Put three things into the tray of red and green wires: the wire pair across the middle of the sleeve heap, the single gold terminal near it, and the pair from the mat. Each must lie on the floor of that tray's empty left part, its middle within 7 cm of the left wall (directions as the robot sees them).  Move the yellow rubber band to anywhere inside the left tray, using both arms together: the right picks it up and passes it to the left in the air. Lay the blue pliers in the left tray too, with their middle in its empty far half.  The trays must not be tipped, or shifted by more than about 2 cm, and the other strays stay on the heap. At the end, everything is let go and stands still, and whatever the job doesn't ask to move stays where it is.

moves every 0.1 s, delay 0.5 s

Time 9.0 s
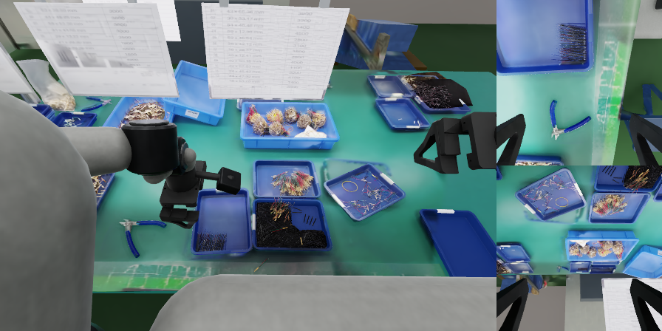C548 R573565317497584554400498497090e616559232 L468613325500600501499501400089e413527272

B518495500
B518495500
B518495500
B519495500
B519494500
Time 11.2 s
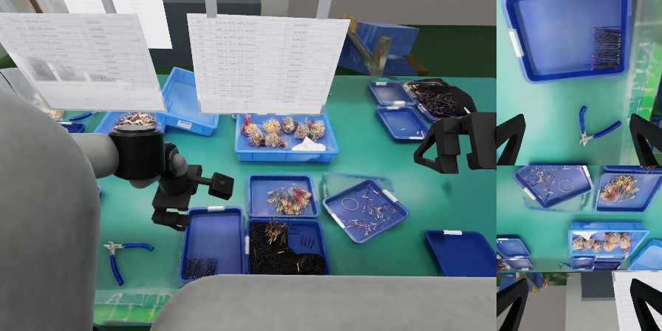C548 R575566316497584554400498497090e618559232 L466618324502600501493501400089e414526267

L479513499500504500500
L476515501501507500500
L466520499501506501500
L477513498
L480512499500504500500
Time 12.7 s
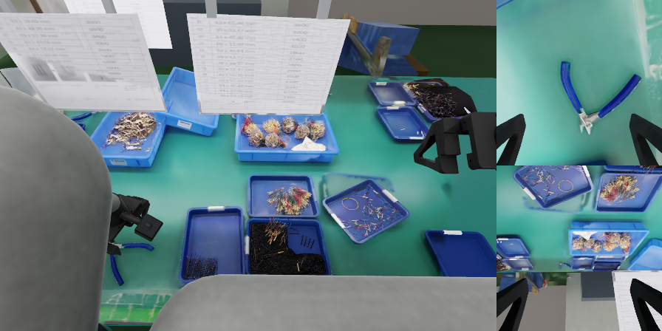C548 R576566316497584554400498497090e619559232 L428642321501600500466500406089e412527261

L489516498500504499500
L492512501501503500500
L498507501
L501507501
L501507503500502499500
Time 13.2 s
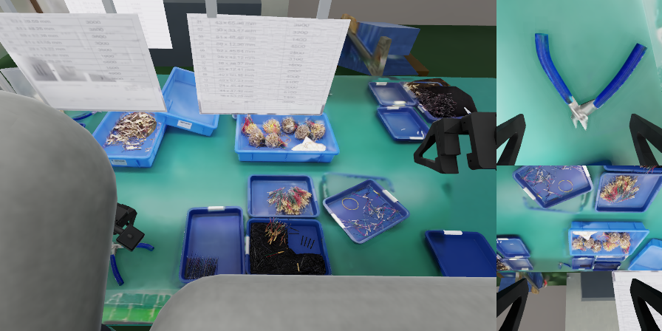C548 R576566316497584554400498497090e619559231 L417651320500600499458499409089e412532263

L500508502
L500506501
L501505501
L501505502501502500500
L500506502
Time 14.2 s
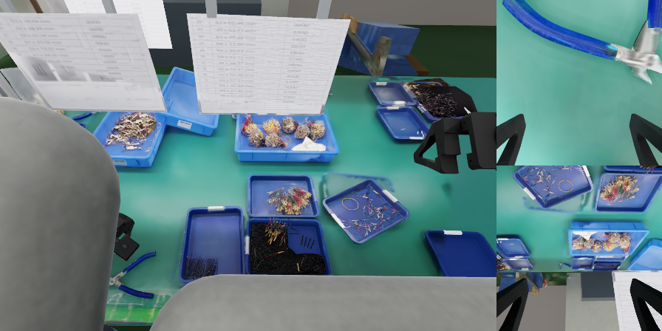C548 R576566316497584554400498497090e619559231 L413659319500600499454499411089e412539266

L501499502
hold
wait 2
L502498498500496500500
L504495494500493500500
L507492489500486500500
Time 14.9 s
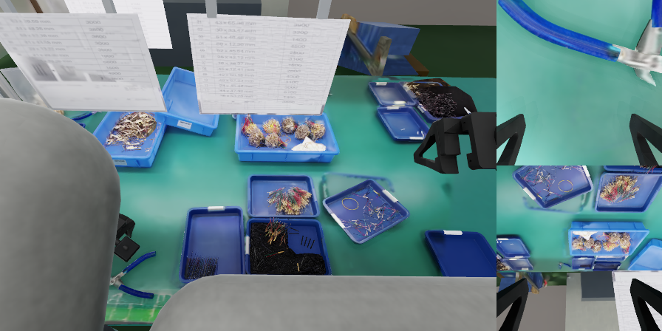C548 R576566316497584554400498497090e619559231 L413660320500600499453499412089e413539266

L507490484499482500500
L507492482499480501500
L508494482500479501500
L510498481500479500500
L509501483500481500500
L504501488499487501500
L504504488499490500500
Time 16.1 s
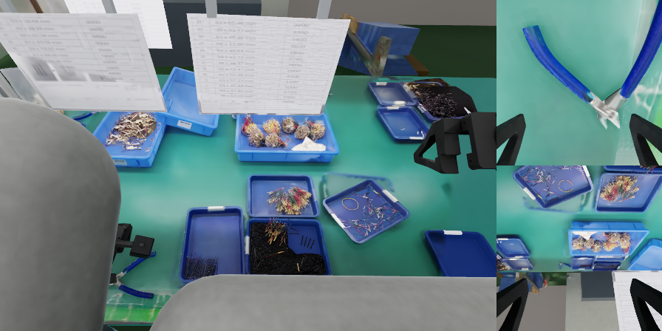C548 R576566316497584554400498497090e619559231 L421656310500600501501501400089e411533261

L503504492499495500500
L504504492499494500500
L504503492499494500500
L503502494499497500500
L502502495
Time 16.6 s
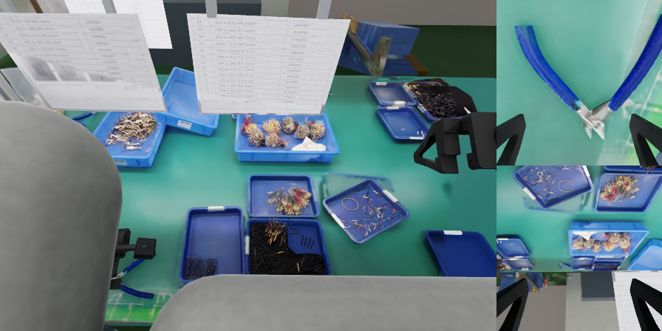C548 R576566316497584554400498497090e619559232 L422658307500600501514501401089e411534261

L501501496
L500501496
L501501497
L501501497
L501501497
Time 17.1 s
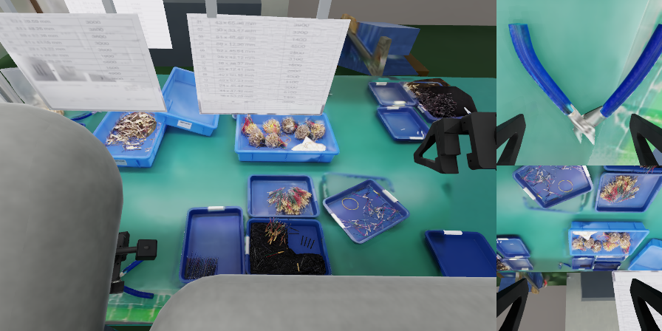C548 R576566316497584554400498497090e619559232 L423659305500600501521501402089e411535260

L501501498
hold
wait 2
L501502499
L501504499
L501505498
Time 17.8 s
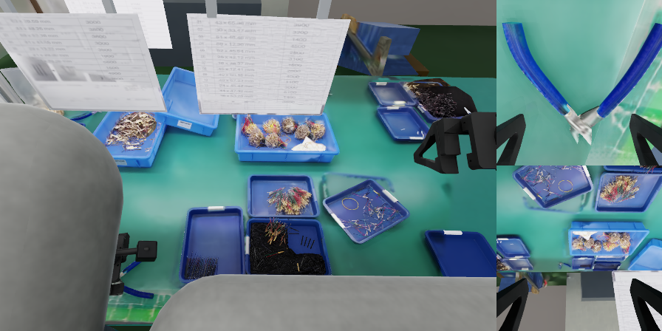C548 R576566316497584554400498497090e619559232 L423659304500600501521501402089e411535260

L500504499
L500504499499499500500
L499505500
L499506500
L498504500
L498504501
L497504501
L498505501
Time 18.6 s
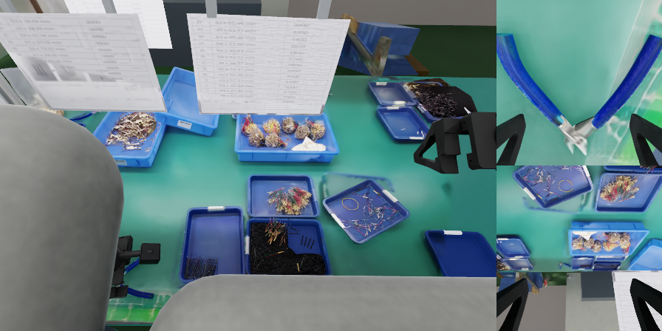C548 R575566316497584554400498497090e619559232 L425661303501600500521500402089e411537261

L498504502
L498503503
L499502503
L498502503
L498503503
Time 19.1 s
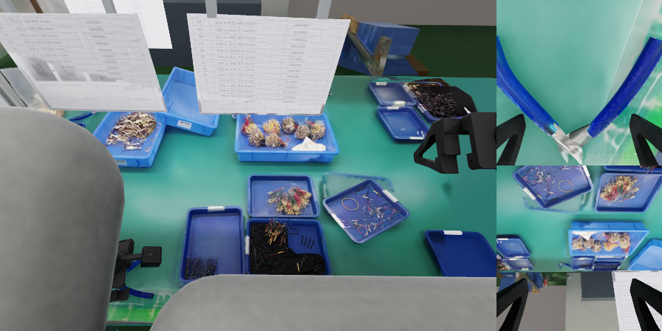C548 R575566316497584554400498497090e619559232 L425664302501600499522498402089e411539262

L500500500
hold
L500499500
L497499501
L498499501
L498499501500500500460
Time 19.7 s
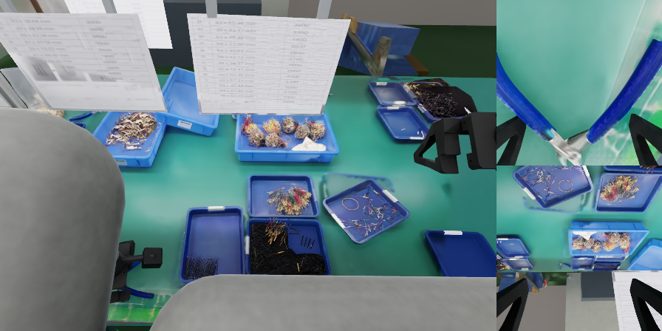C548 R575566316497584554400498497090e619559232 L426665302501600499522499402088e412540262

L498499501500500500460
L499500501500500500460
L500500500500500500460
L500500500500500500460
L500500501500500500460
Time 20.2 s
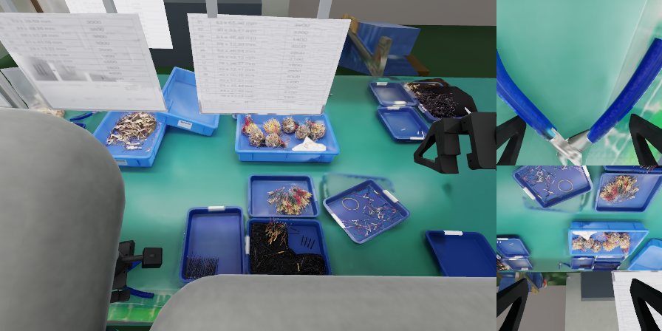C548 R575566316497584554400498497090e619559232 L425665302500600499522499402081e412540262

L500500501500500500460
L500492500
L500484500
L502472503
L503466505
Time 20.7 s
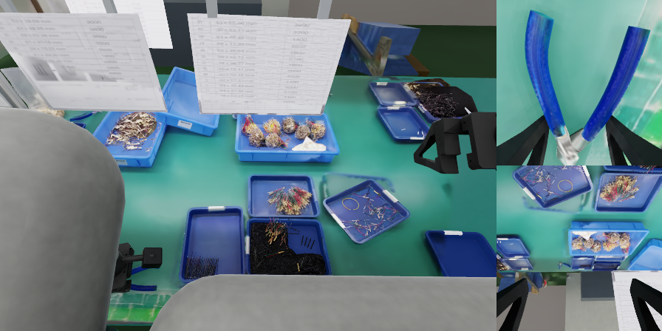C548 R575566316497584554400498497090e619559232 L425665302500600499522499402048e412539262

L506470507
L506478508
L503490502
L501497500
L499500498
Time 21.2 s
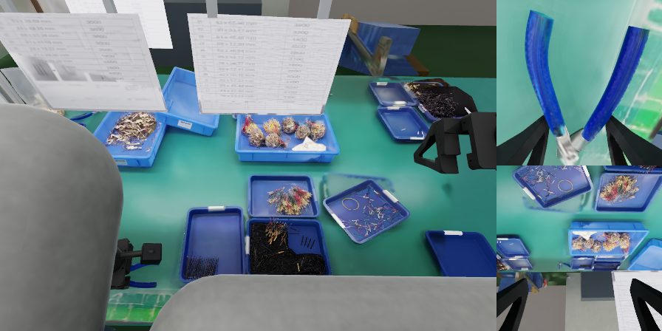C548 R575566316497584554400498497090e619559232 L427658303501600499522499402048e411535260

L499500498
L499500498
L499500498
hold
hold
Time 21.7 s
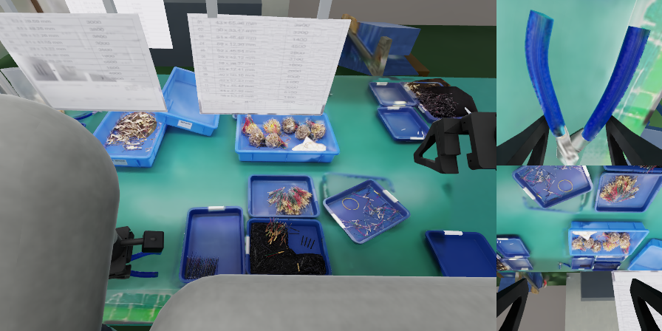C548 R575566316497584554400498497090e619559232 L429651305501600500522500402048e411530259

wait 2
L507499506500503500490
L515499511500506500490
L525499519500511500490
L535500524501513499490
L534499525501513499490
L534499524501513499490
L532499525501513499490
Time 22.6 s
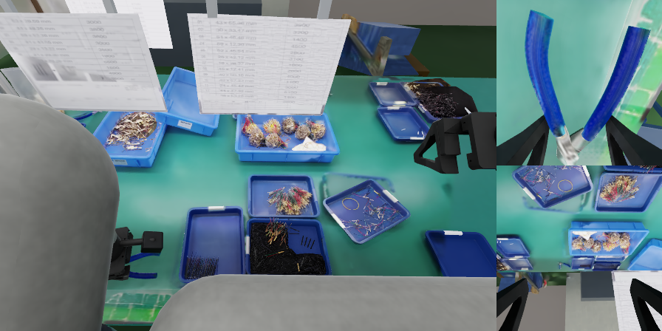C548 R575566316497584554400498497090e619559232 L429651305500600498521499402048e412530259

L533499525501513499490
L523499518501509499490
L523499518501509499490
L527500521501512500490
L533499526501514500490
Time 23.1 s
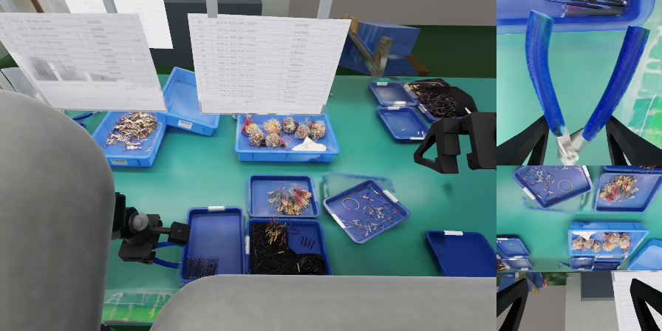C548 R575566316497584554400498497090e618559232 L443651315500600498500498400048e413536266

L528498519501510498490
L527499519501510498490
L525502522501513500490
L532502526502515500490
L530509520502514498490
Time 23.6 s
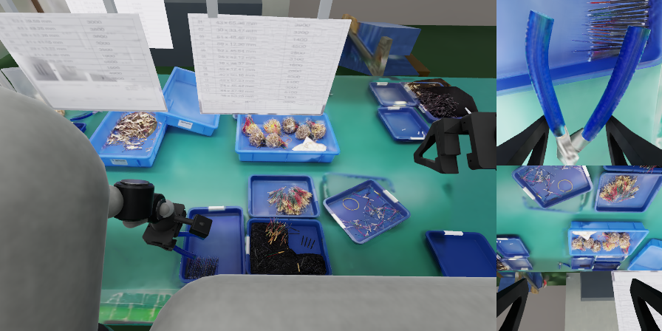C548 R575566316497584554400498497090e618559231 L455651324498600497483497402048e416541273

L520516513501512498490
L511519509500510500490
L510517505500508500490
L510509504500506499490
L509507503500505499490
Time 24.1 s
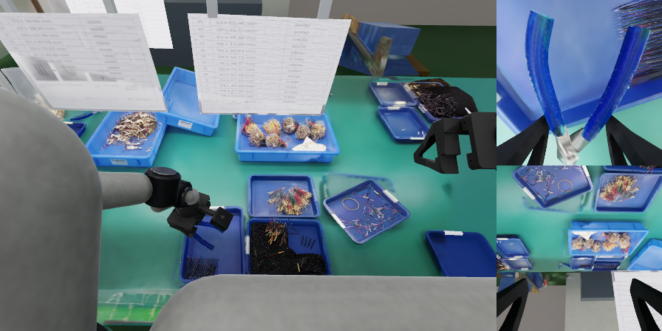C548 R575566316497584554400498497090e618559231 L467652333499600498463498407048e422546281

L505508503501504499490
L503509502
L504508500
L506506503501503499490
L506505504501503499490
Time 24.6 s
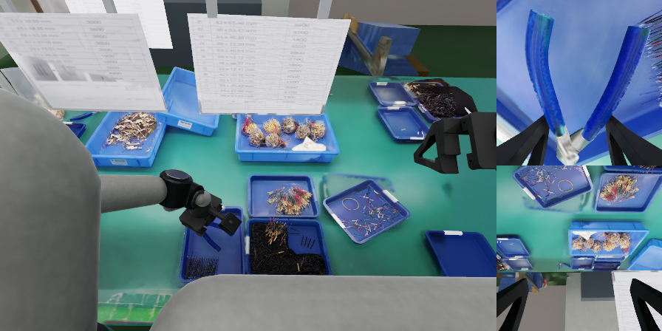C548 R575566316497584554400498497090e618559231 L472659336499600498451498413048e426552285

L505505504501503499490
L505505502501503498490
L505503502
L504501503
L504500504
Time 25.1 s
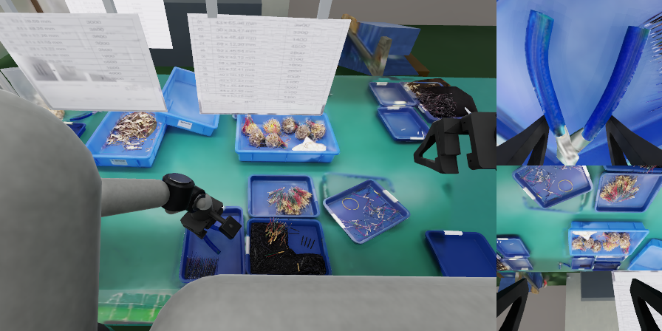C548 R575566316497584554400498497090e618559231 L472663336498600498448497414048e427554285

L504500503
L505500503
L505500502
L503500502
hold
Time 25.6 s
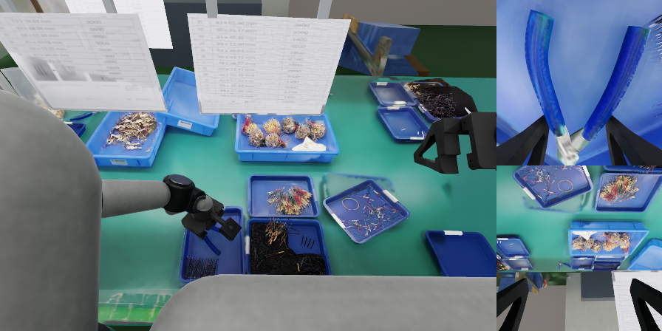C548 R575566316497584554400498497090e618559231 L472664336499600498447497415048e428555286

L501500501500500500514
L501500500500500500513
L500500500500500500512
hold
hold
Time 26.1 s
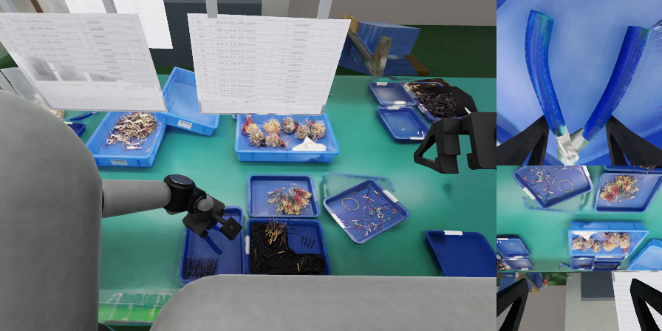C548 R575566316497584554400498497090e618559231 L473664337499600499446498416048e428556286

hold
hold
L500493500
L500486500
L501475497
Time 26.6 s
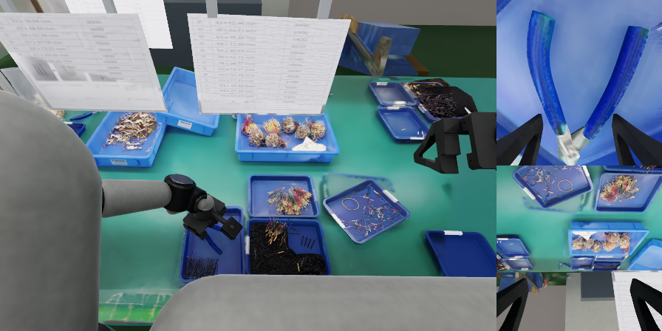C548 R575566316497584554400498497090e618559231 L473664337500600499446499416059e428555286

L500469493
L500475489
L499482490
L498491492
L498497495
L497500498
L498500497
L498500498
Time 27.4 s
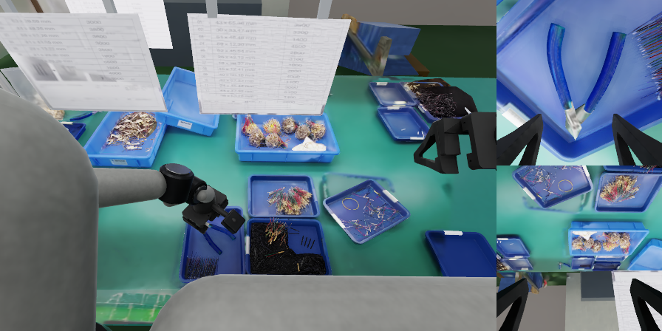C548 R575566316497584554400498497090e618559231 L475653336501600501445501416059e425548284

L499500498
hold
hold
hold
hold
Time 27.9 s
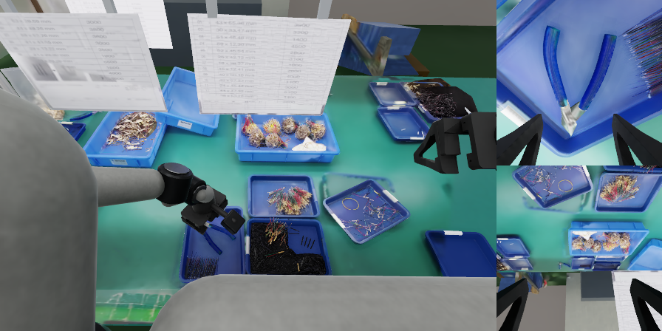C548 R575566316497584554400498497090e618559231 L475651335500600500445500416059e424547283

L502500497500502500461
L504500496500505500461
L509500491500511500475
L512499488501517500495
L516499484500520500500
L516498484500521500500
L516498484501521500500
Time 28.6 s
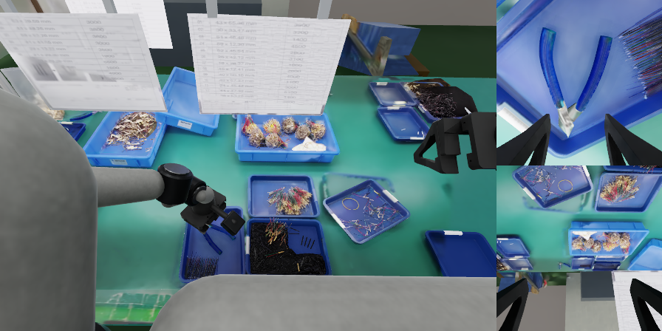C548 R575566316497584554400498497090e618559231 L475651333500600499445499417035e424546283

L519498483501522499500
L519499484500522499500
L518498485500521499500
L518498485501521499500
L518498483501522499500
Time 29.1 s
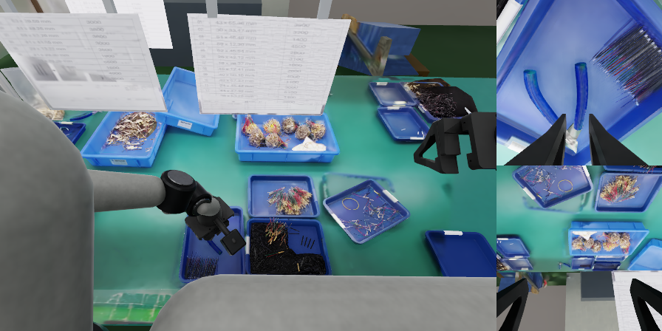C548 R575566316497584554400498497090e618559231 L479651326498600499423498436019e424545284

L519499483500522499500
L520498484500522498500
L520498484501522498500
L519498483500522498500
L520498483500522499500
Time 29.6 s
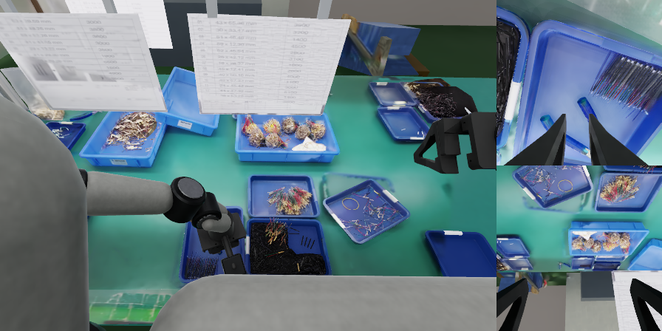C548 R575566316497584554400498497090e618559232 L486651316497600499405497468019e426543285

L520498484501522499500
L519500483500522499500
L517501483499522499500
L516503485500522498500
L515505486500522498500
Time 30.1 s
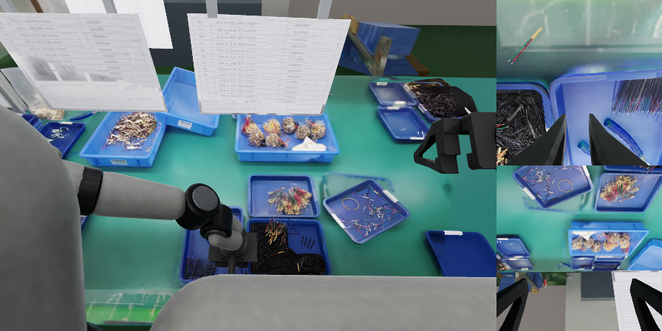C548 R575566316497584554400498497090e618559232 L494651307497600499400497504019e429543288

L511510489500521499500
L510513493500521499500
L507515495500518500500
L505514496499515500500
L504512496499512499500
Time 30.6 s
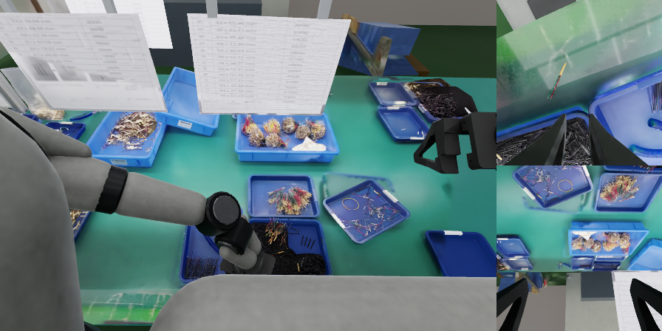C548 R575566316497584554400498497090e618559232 L502651299499600500409499541019e435545293

L503510497499509499500
L502509496499506500500
L502507497499505500500
L502507497499504500500
L501507498499504500500
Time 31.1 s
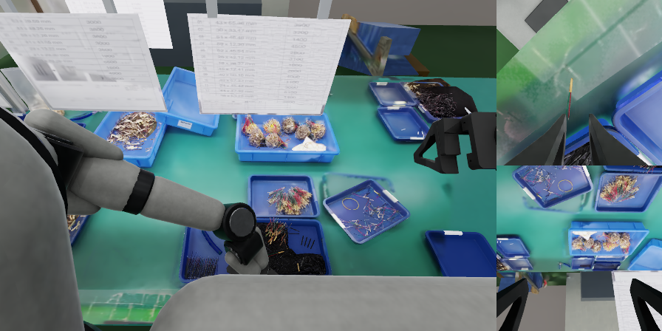C548 R575566316497584554400498497090e618559232 L505657296499600501425498566019e441548297

L501507497499504499500
L501505498499503499500
L501503498
L501502498
L501501498
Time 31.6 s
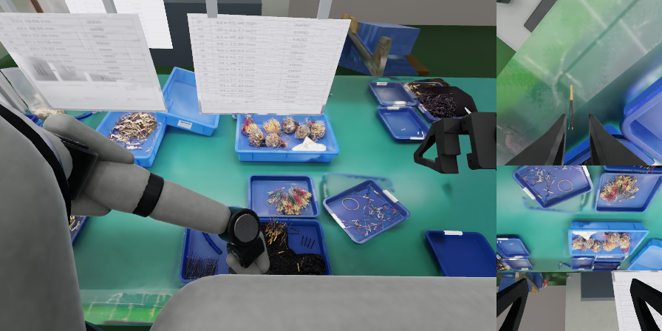C548 R575566316497584554400498497090e618559232 L505661296499600501431498572019e444550298

L501501498
hold
hold
hold
hold
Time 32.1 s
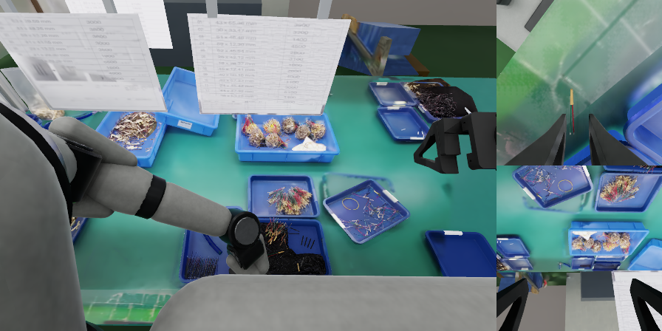C548 R575566316497584554400498497090e618559232 L505662296499600501433499574019e444551298

L502502500
L504504500
L505505500499501500500
L504504500
L503503500
L502504501
L501505501
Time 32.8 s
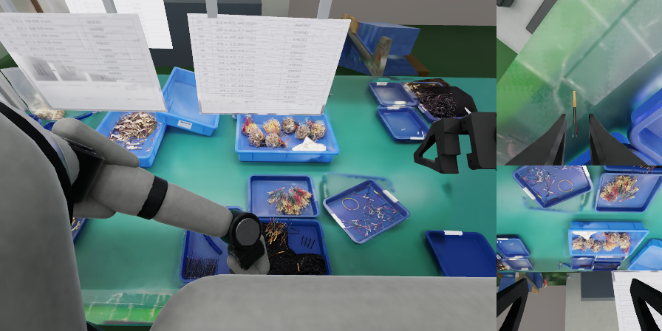C548 R575566316497584554400498497090e618559232 L506663295499600500433499574019e445552298

L501503501
L500502501
L500502501
L500502501
L500503501
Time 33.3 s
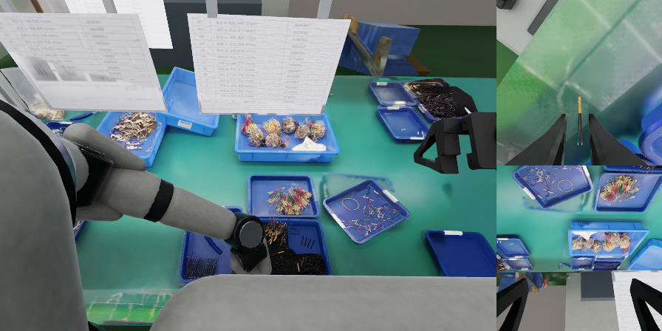C548 R575566316497584554400498497090e618559232 L506665295499600499434500575019e447554299

L500502501
L500502501
L500502501
L500502501500499500481
L500503501500499500481
L503502498500500499492
L502500499
L501499498
L501499498
L501492499
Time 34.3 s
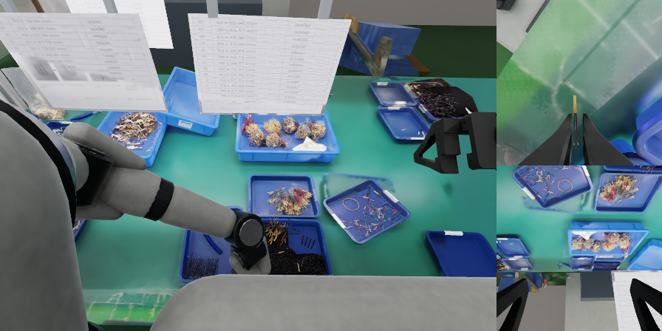C548 R575566316497584554400498497090e618559232 L506665296498600499434499575006e447554299

L501484499
L500473505
L497467512
L497471515
L498478517
L498489509
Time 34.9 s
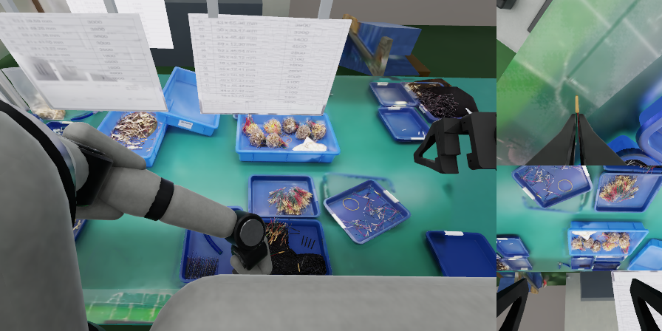C548 R575566316497584554400498497090e618559232 L507664295500600499435501576003e446553299

L499496502
hold
hold
L500498509500498501498
L501498517500496501498
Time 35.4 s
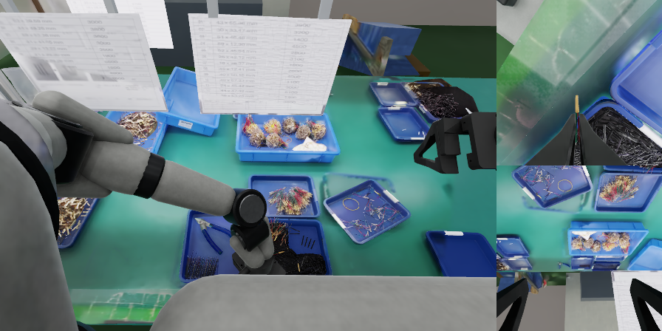C548 R575566316497584554400498497090e618559232 L507652299499600500435500576003e445544300

L501499530501494500498
L501499535501494500498
L502499534500494500498
L504499533500495500498
L504498535500494500498
L504498536500494499498
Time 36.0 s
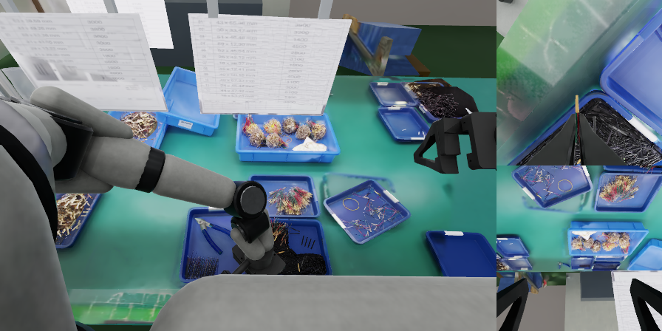C548 R575566316497584554400498497090e618559232 L507651304499600499432500573003e445543300

L503499522499496499498
L503500522499496500498
L503500529500495500498
L505499538501494499498
L504499523500496499498
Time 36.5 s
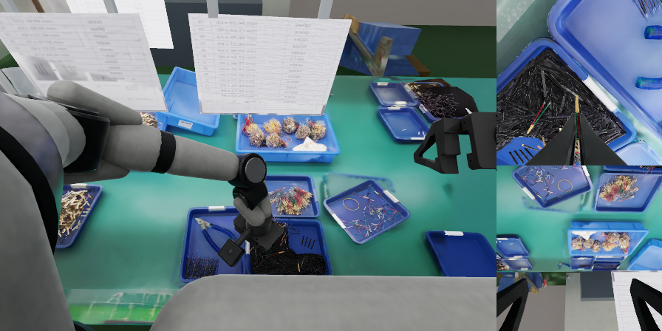C548 R575566316497584554400498497090e618559231 L507650323498600501425498566003e450544303

L504500523500496500498
L503500528499495500498
L504499538501494500498
L504499524500497500498
L506501521499497499498
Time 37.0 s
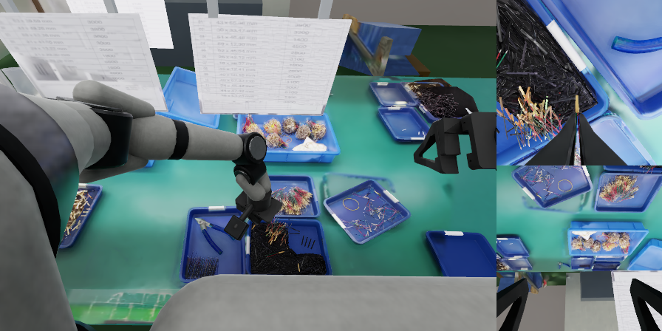C548 R575566316497584554400498497090e618559231 L508650338499600500419499558003e456546305

L505502528499495499498
L505501537501493500498
L506500521500497500498
L510511510499497499498
L508519511499496499498
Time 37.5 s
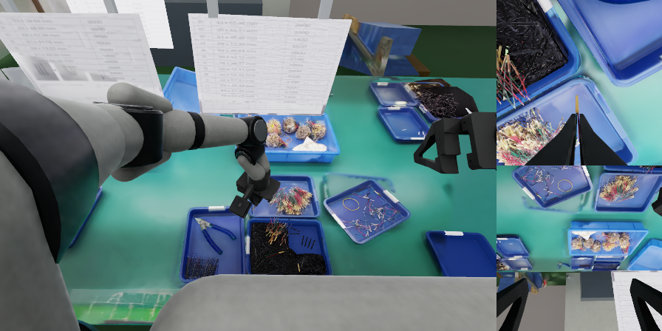C548 R575566316497584554400498497090e618559231 L508650351498600500414499552003e465548308

L505521509499495500498
L506520503498496499498
R500503501 L503520504
R499505500 L501517505500499501498e492529499
L500515504501498501498e494525500
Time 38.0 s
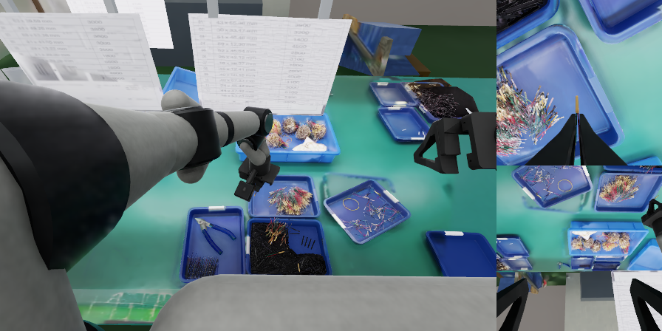C548 R575566316497584554400498497090e619560232 L509651366498600501410498544003e481552310

Re501505504 L498514503
R500495500 L497511501
R500494500 L499507501
R500497499 L501506501
R500498500 L501507503500499499498
